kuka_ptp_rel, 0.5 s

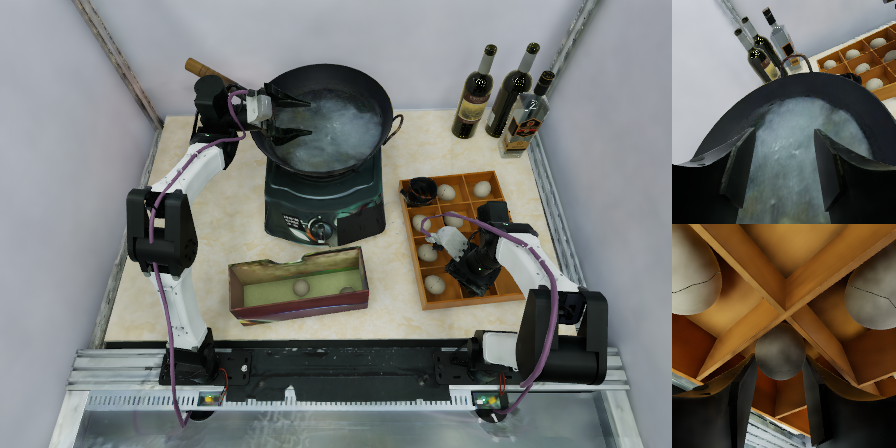R joints -3 74 38 -48 -9 -57, 189 -316 26, 11 16 -98, 81 -58 -1, 40. L joints -8 116 93 29 79 23, 482 69 286, 5 -100 2, -88 -5 -47, 57. Camera -154 -25 959, 48 3 -88, 0 -100 -4

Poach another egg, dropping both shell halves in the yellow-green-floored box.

R: PTP_REL {A1 1.16, A2 -3.69, A3 15.33, A4 -17.70, A5 -0.95, A6 1.45}
R: GRIP(28.9)
L: GRIP(57.6)
